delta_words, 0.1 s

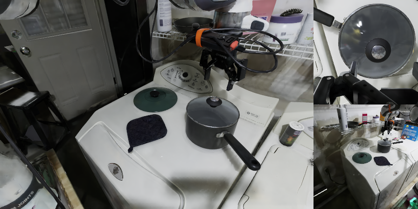R 186 273 476, -2 100 1, -57 -2 82, 84. Camera 500, -4 58 81, 100 6 0

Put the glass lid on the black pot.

R right 1 up 6 near 3 tipnear 1 close 1
